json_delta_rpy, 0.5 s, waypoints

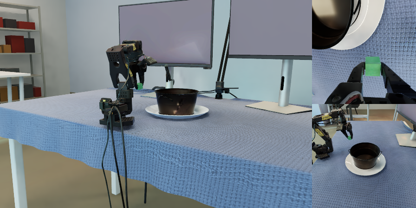R 164 44 116, 20 3 -98, -96 18 -19, 19. Camera -716 -596 240, 83 53 -18, 54 -84 0

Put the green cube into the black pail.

{"arm": {"position": {"x": 73.5, "y": -82.8, "z": -9.9}, "rotation": {"roll": -4.3, "pitch": 1.3, "yaw": -1.3}, "grip": 0.04}}
